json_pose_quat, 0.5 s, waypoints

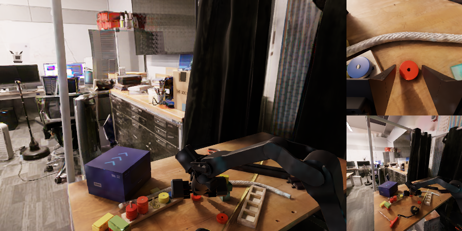R 500 -59 21, 50 -40 -77, -63 -78 0, 46. Camera 51 462 506, 71 -65 -27, -68 -73 -2
{"arm": {"position": [0.500, -0.059, 0.021], "rotation": [0.113, 0.886, -0.313, 0.322], "gripper": 0.046}}

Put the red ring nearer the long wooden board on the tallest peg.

{"arm": {"position": [0.500, -0.059, 0.019], "rotation": [0.113, 0.886, -0.313, 0.323], "gripper": 0.027}}
